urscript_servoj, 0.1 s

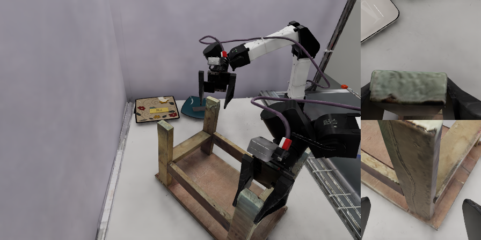R joints -3 100 76 -12 -69 -33, 425 -172 216, 32 92 -22, 94 -34 -2, 83. L joints -26 95 78 -23 -60 -34, 432 247 229, 73 61 -32, 63 -77 -2, 48. Camera 583 472 644, -5 -79 -61, -100 6 0
servoj([-0.0515, 1.7379, 1.3188, -0.2155, -1.2122, -0.5797]) # right
rq_move(7) # right
servoj([-0.4564, 1.6578, 1.3627, -0.3929, -1.0519, -0.5864]) # left
rq_move(111) # left

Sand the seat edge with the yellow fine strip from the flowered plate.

servoj([-0.0144, 1.7469, 1.3160, -0.1481, -1.1752, -0.5238]) # right
rq_move(2) # right
rq_move(240) # left
